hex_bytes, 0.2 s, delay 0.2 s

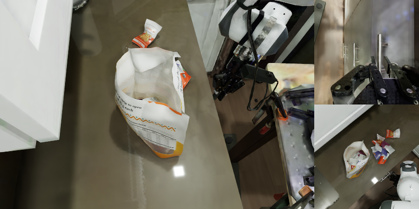R 231 713 397, -37 84 -39, -89 -45 -11, 24. Camera 630, 0 89 45, 100 0 0

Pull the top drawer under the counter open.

8008008007FC7F8806B9F
